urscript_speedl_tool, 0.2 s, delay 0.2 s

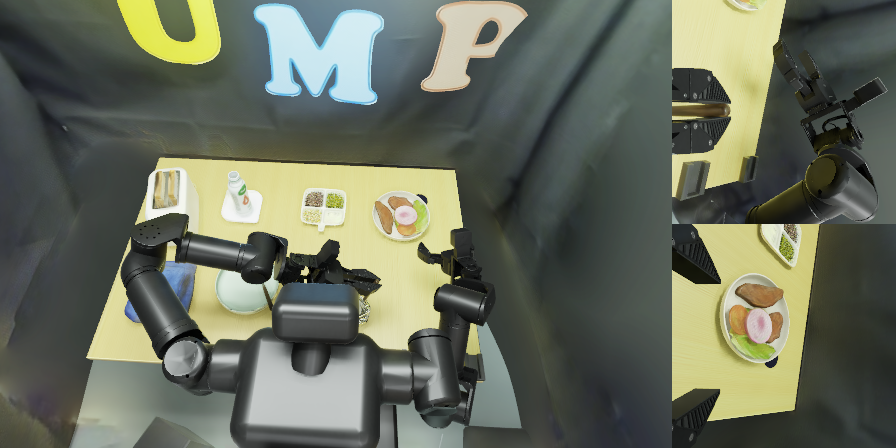R 335 1122 650, -17 57 81, 98 0 20, 108. L 125 1062 471, 89 46 5, 12 -13 -98, 15. Camera 1266, 1 85 53, 100 -1 0

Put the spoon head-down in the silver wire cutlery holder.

speedl(in_tool([0.000, 0.000, 0.000, 0.00, 0.00, 0.00]), a=5) # right
rq_move(0) # right
speedl(in_tool([-0.009, -0.001, 0.005, 0.00, 0.01, 0.01]), a=5) # left
rq_move(179) # left
